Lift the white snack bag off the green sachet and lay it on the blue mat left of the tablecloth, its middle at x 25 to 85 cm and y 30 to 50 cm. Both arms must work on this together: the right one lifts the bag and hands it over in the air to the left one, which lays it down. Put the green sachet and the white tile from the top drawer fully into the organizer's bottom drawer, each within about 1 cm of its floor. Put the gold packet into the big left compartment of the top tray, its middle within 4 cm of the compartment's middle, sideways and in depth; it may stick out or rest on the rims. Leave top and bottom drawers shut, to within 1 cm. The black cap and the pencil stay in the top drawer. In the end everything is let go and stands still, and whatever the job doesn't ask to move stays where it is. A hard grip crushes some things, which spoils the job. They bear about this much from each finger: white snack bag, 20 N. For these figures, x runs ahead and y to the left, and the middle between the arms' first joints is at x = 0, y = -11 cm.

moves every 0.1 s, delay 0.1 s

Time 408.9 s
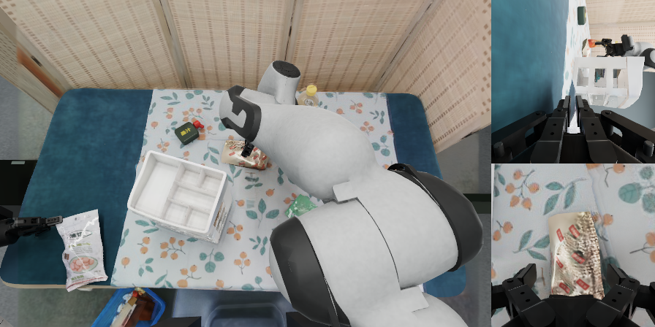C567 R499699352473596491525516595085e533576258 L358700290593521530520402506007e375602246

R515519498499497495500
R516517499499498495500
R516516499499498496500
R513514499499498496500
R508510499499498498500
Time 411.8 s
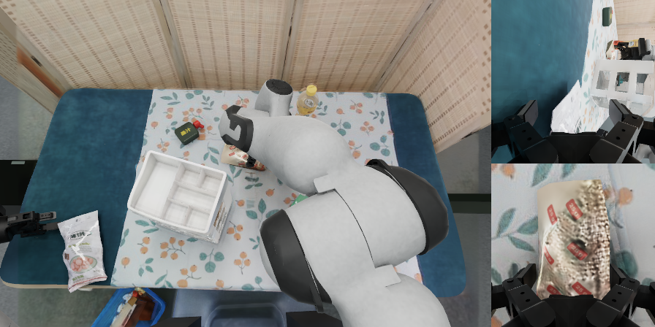C567 R503714350480597490521515597085e531583263 L357703291587541528539409514084e383594249

R499503492504502501500 L469496488500502505500
R499500492503502501460 L470491493506508505500
R499498493503501501460 L475487498512514505500
R499498492502501501460 L481484503517520504500
R499500492502501501460 L486482506519523502500
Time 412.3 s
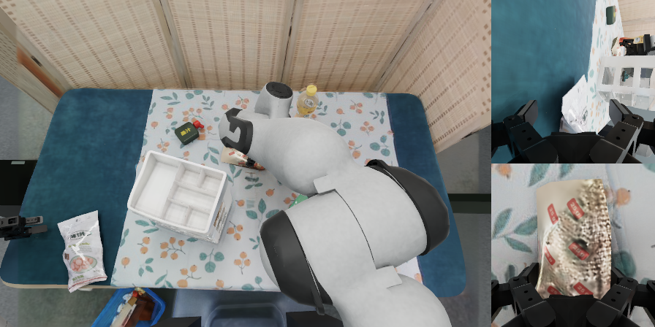C567 R503715350480598492522512597076e531582262 L349700288585546526546411508085e381593247

R499485492502501501460 L488483507520524501500
R499470492502502501460 L488485506520524501500
R498456490502504500490 L489490504518522500500
R498445487502506500490 L490494503516520500500
R499440483501509499490 L491497502515518499500
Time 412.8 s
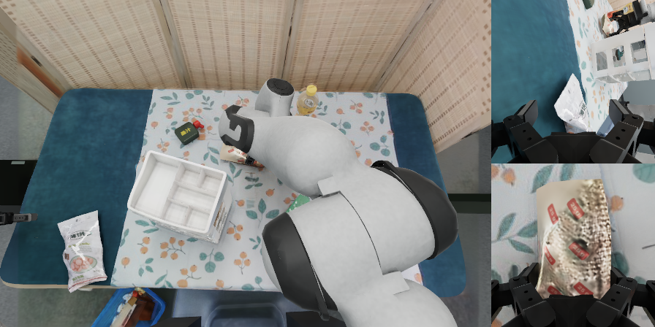C567 R502709351479598494522510597076e532579260 L346692291587547516549416478085e379595246

R500451481501508499490 L493500500511514498500
R500453479501511499490 L494501501511514498500
R500454477501514499490 L495501501511515499500
R500451477501517498490 L496500502512516499500
R500459479501514498490 L496500501510514499500
